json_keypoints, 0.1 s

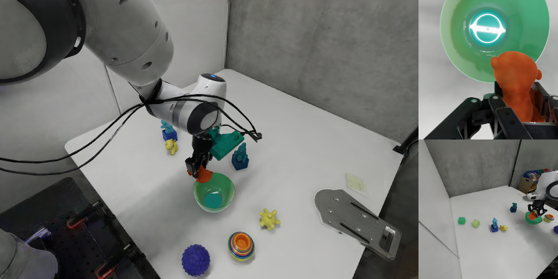R 519 -56 143, -18 -2 -98, -98 -10 19, 40. Camera 195 -399 750, 53 49 -69, 69 -72 2
{"arm": {"points": [541.4, -54.1, 260.8, 548.5, -53.1, 137.3, 490.0, -59.4, 148.4]}}

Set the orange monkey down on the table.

{"arm": {"points": [527.4, -12.4, 262.7, 516.3, -23.0, 143.2, 496.8, -28.3, 147.3]}}
